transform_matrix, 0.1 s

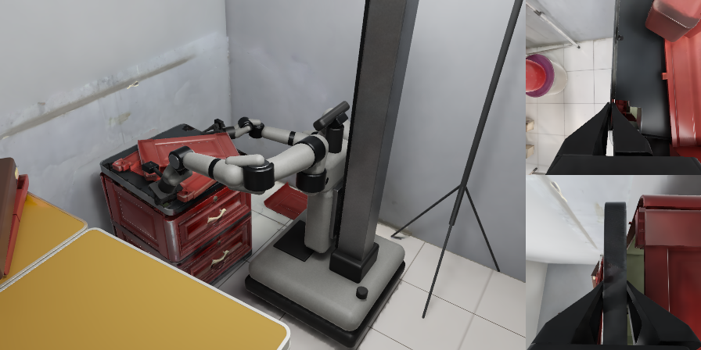R 601 -21 503, 59 81 3, 3 1 -100, 32. L 416 423 515, 49 10 -87, -4 -99 -14, 4. Camera -600 1236 1483, 48 -67 -56, -82 -58 0
right matrix: 0.810 0.029 0.585 0.601 -0.586 0.014 0.810 -0.021 0.015 -0.999 0.028 0.503; gripper: 0.032
left matrix: 0.872 -0.040 0.488 0.416 -0.103 -0.989 0.103 0.423 0.479 -0.140 -0.867 0.515; gripper: 0.004

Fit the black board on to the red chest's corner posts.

right matrix: 0.802 0.027 0.596 0.604 -0.597 0.025 0.802 -0.027 0.007 -0.999 0.037 0.504; gripper: 0.000
left matrix: 0.867 -0.053 0.495 0.419 -0.111 -0.990 0.089 0.417 0.486 -0.132 -0.864 0.515; gripper: 0.000
